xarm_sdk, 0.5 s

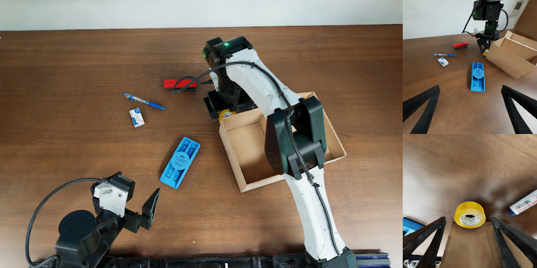R 417 -64 33, -14 -5 -99, 30 -96 0, 81. L 192 166 147, 80 -41 -43, -42 -91 8, 98. Camera 70 29 791, 35 -2 -94, -2 -100 1
right.set_servo_cartesian([416.9, -63.8, 33.1, 179.7, 8.8, 17.2])
right.set_gripper_position(699)
left.set_servo_cartesian([192.3, 165.8, 147.1, 169.8, -63.9, -15.5])
left.set_gripper_position(850)

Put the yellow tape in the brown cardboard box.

right.set_servo_cartesian([414.9, -65.0, 26.7, 180.3, 8.5, 15.8])
right.set_gripper_position(707)
left.set_servo_cartesian([192.3, 165.8, 147.1, 169.8, -64.0, -15.6])
